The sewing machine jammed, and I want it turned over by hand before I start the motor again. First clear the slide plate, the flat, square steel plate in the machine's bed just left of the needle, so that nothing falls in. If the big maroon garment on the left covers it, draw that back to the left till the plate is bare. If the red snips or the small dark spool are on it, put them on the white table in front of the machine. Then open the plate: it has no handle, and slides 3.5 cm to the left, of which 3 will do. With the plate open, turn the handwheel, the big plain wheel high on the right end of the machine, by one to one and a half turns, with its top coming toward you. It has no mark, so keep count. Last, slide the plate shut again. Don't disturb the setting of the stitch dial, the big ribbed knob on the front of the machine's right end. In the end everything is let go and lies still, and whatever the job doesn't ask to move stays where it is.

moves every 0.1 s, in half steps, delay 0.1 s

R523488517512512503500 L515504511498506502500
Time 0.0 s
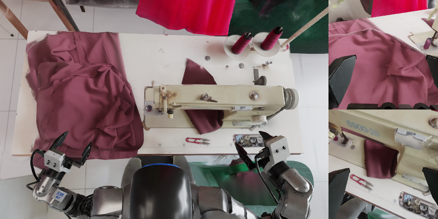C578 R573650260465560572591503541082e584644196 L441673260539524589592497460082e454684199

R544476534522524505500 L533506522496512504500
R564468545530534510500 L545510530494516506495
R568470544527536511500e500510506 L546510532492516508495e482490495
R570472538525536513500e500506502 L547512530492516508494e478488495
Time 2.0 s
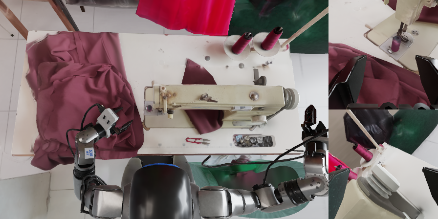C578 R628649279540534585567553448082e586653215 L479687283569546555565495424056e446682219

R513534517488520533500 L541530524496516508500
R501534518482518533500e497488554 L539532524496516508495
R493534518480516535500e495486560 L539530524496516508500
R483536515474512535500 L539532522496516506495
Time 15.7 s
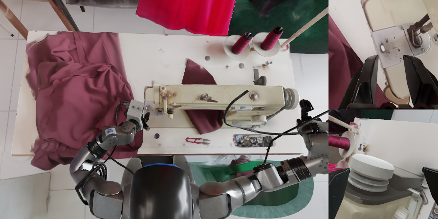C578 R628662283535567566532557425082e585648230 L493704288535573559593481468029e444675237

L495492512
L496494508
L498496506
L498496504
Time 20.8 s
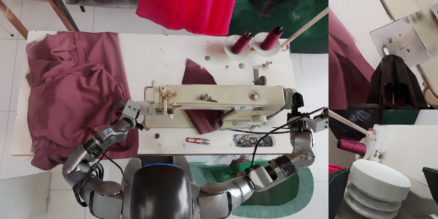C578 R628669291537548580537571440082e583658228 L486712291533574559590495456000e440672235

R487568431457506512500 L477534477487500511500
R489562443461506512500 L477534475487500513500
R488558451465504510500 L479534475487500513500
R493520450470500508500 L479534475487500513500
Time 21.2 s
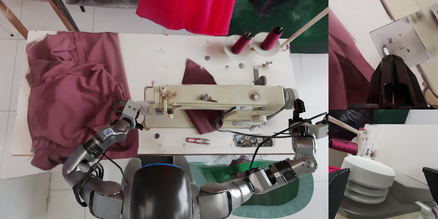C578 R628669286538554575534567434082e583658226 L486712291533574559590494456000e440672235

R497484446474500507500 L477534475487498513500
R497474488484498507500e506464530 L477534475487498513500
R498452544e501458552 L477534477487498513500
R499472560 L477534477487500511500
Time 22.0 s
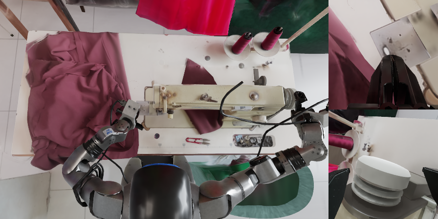C578 R627668294534566567532559426082e583649235 L486712291533574559590495456000e440672235

R510550505 L479534477487498513500
R513560477 L477534477487500513500
R518572461 L477534477487500511500
R521592445488504501500 L477534477487500511500
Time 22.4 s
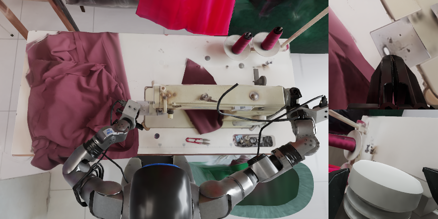C578 R628671297533558575536566434082e583651235 L486712291533574559590495456000e440672235

R515590439478508503500 L479534477487498511500
R511588432468512502500 L479534475487498511500
R508586422462514504500 L477534475487498511500
R502590414458514506500 L477534477487498511500
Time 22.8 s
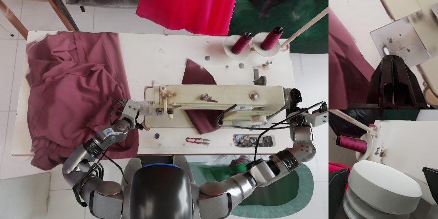C578 R628670296533549581538571441082e583655231 L486712291533574559590495456000e440672235

R499586412458512506500 L479534477487500511500
R492586413458510506500 L477534477487500513500
R492578421458510508500 L479534475487500513500
R489568431457508510500 L479534475487498511500
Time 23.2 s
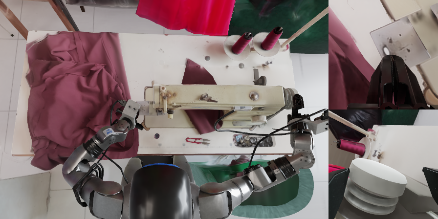C578 R628669290537548579537570440082e583658228 L486712291533574559590495456000e440672235

R489562443459506512500 L477534475487498511500
R488556453465502510500 L477534477489498511500
R495520450470500508500 L479534477487500513500
R497484446474500507500 L479534475487500513500
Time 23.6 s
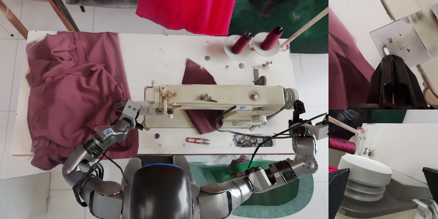C578 R628669284538557573534564431082e583658227 L486712291533574559590495457000e440672235

R495474488482500507500 L477534475487500513500
R496452544e502456546 L479534475487498511500
R499468564e497454552 L479534475487498511500
R503516558494502502500 L479534475487498511500
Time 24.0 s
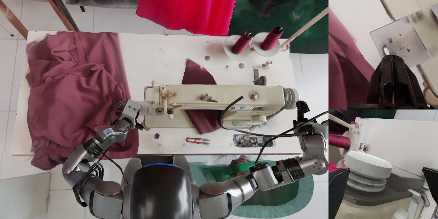C578 R627664285535564568533559427082e584652230 L486712291533574559590495456000e440672235

R505544556492502502500 L477534477487500511500
R503560562 L477534477487500511500
R500548544 L479534475487500511500
R512552503 L479534475487498511500
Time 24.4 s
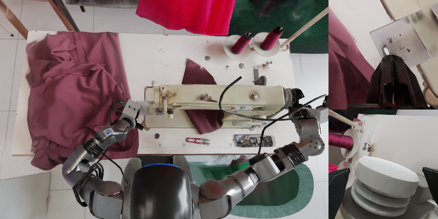C578 R626669296534566567532559426082e583648236 L486712291533574559590495456000e440672235

R517560473 L479534475487498513500
R518564465 L479534475487498513500
R518578453488506499500 L477534477487500513500
R519588445480508501500 L477534477487500511500
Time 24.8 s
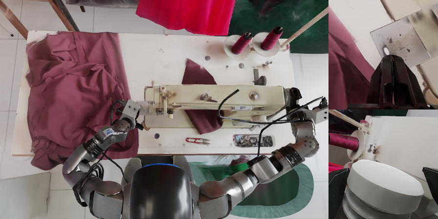C578 R628671297532556577536567436082e583651234 L486712291533574559590495457000e440672235

R517584439474512501500 L479534477487500511500
R511588432466512502500 L479534477487498511500
R508588424462514504500 L479534475487498511500
R504588422460514506500 L479534475487498511500
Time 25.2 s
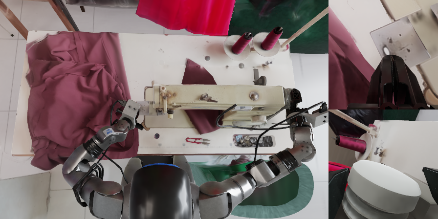C578 R628671296533550580538571441082e583654232 L486712291533574559590495456000e440672235

R504588424460512506500 L477534477487500511500
R504594430458510508500 L477534477487500511500
R501594434456510508500 L477534477487498511500
R497596434455510510500 L479534475487498513500
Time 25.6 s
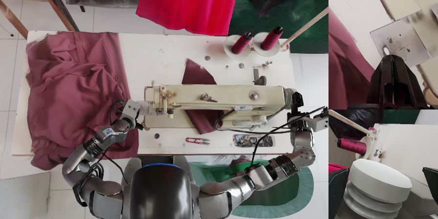C578 R628669293535548580538571441082e583657229 L486712291533574559590495456000e440672235

R495594432457510510500 L479534475487498513500
R493594434457508510500 L479534475489500513500
R493596440457508510500 L477534477489500511500
R495596446459506510500 L479534477487500511500
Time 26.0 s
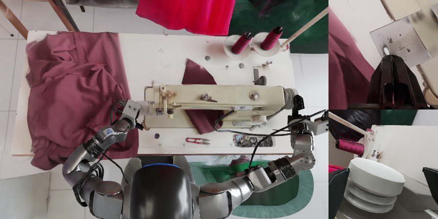C578 R628669290537549579537570439082e583658227 L486712291533574559590495457000e440672235

R494598452459506512500 L479534475487500511500
R494598454459506512500 L479534475487500513500
R494598454459506512500 L479534477487500511500
R494596454459506510500 L477534475487500511500
R494598454459506512500 L479534475487498511500
R494598454459506512500 L479534475487498513500
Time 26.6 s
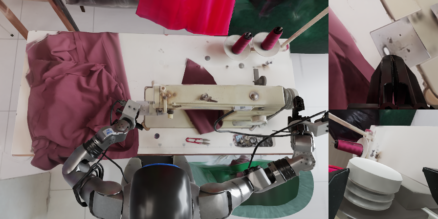C578 R628669289538549579537570439082e583659227 L486712291533574559590495456000e440672235

R494598456461504512500 L479534475487500513500
R494598456461504512500 L479534477487500513500
R494598456461506512500 L477534477487500511500
R490586451461506512500 L477534477487500511500
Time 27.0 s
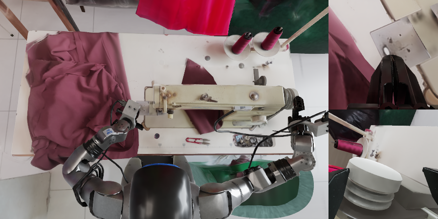C578 R628669289537549579537570439082e583659227 L486712291533574559590495456000e440672235

R489574447461506512500 L479534475487498511500
R489566447461504510500 L479534475487498511500
R488560453465502510500 L479534475487498511500
R492524452470500508500 L479534477487500511500
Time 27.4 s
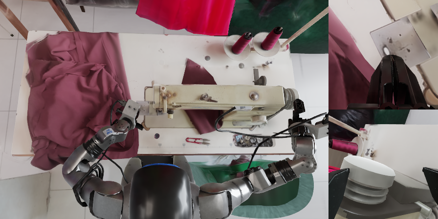C578 R628669286538554575534567434082e583658227 L486712291533574559590495456000e440672235

R497486446474500509500 L477534477487500511500
R495476488482500507500 L477534475487498511500
R496460542e502458546 L479534475487498511500
R497470564e497456554 L479534475487498513500
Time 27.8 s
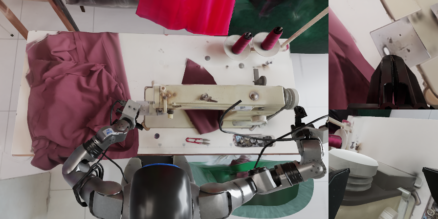C578 R627666283535564568533559426082e584654229 L486712291533574559590495456000e440672235

R503512558494502502500 L479534475487500513500
R503548556492502502500 L477534477487500513500
R503560562494502500500 L477534477487500511500
R502546544 L477534477487500511500
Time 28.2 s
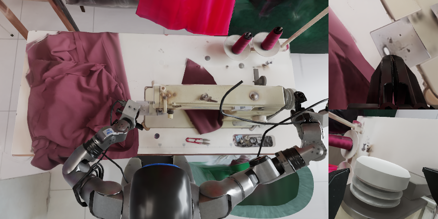C578 R627668294535565567532559426082e583649235 L486712291533574559590495456000e440672235

R508556504 L479534477487498511500
R513564477 L479534475487498513500
R516572461 L479534475487498513500
R521594445486504501500 L479534475487500511500
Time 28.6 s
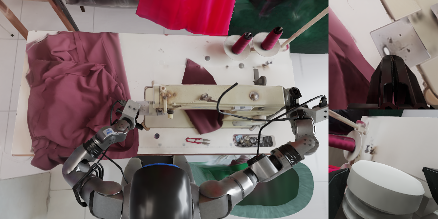C578 R628672297534558574535566433082e583651235 L486712291533574559590495457000e440672235

R515590437478506503500 L477534477487500511500
R511590432468510502500 L477534477487500511500
R506588422462514504500 L479534475487500511500
R503588412458514504500 L479534475487500511500
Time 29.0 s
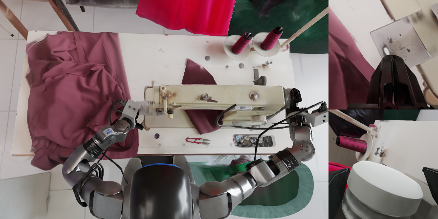C578 R628671296533549581538571441082e583655231 L486712291533574559590495456000e440672235

R499588410458512506500 L479534475487500511500
R495586412456510508500 L479534475487500511500
R492578421455510510500 L479534475487500513500
R489572431457508512500 L479534475487498513500
